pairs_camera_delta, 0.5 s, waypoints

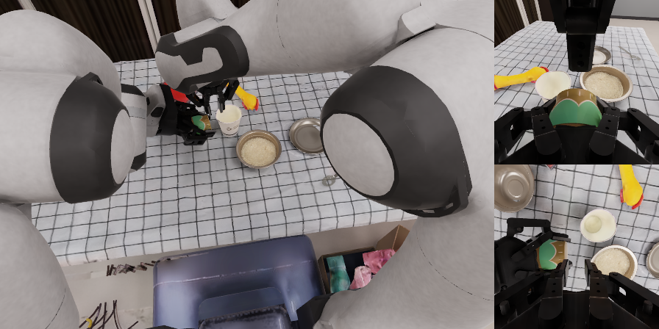R -83 -148 813, 0 51 86, 95 -27 15, 24. L -107 -108 874, 80 2 60, 34 81 -47, 44. Camera 819, 0 -50 -87

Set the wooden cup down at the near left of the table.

R: position x=-5 y=+2 z=+7 rotation rx=+0.0 ry=-1.0 rz=-1.7 grip=+1 | L: position x=+0 y=+0 z=-1 rotation rx=+0.1 ry=+0.1 rz=+0.0 grip=-40
